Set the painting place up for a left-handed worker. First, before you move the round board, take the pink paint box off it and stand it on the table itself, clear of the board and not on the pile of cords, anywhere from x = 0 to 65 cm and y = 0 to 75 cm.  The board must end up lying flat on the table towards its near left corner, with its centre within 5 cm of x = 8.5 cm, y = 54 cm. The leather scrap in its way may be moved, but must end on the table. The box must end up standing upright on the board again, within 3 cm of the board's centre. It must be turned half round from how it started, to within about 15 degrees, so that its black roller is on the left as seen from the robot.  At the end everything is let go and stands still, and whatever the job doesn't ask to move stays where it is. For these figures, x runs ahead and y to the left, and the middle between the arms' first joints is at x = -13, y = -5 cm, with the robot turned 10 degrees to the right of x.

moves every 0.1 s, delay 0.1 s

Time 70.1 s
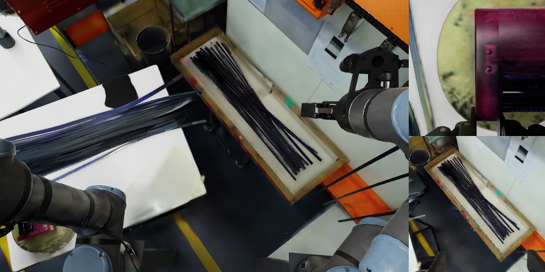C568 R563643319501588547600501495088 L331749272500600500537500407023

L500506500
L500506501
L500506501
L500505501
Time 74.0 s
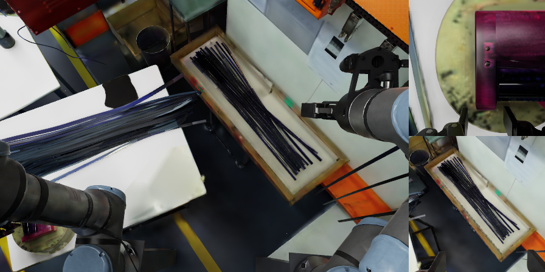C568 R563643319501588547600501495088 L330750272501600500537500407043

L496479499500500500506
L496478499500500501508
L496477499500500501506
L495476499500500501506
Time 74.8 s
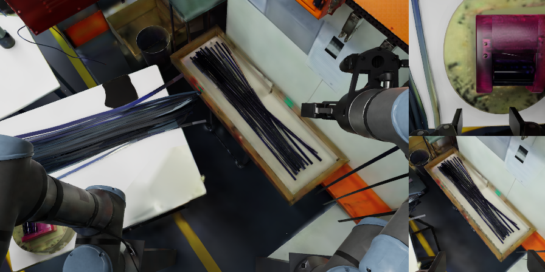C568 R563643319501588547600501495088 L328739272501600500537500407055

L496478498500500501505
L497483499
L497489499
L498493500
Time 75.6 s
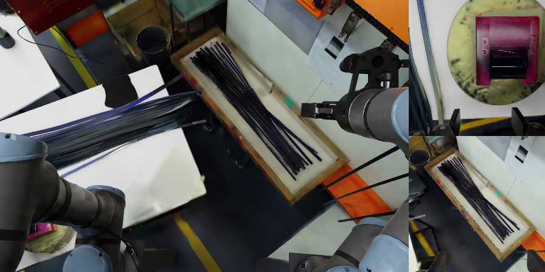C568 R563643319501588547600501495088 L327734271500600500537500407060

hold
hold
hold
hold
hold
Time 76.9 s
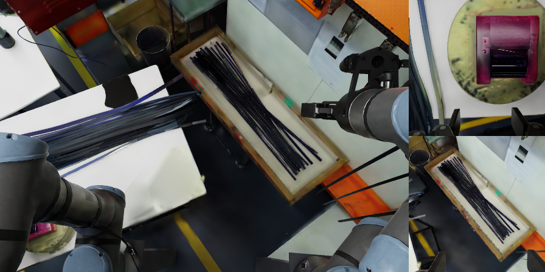C568 R563643319501588547600501495088 L327733271500600500537500407060

done
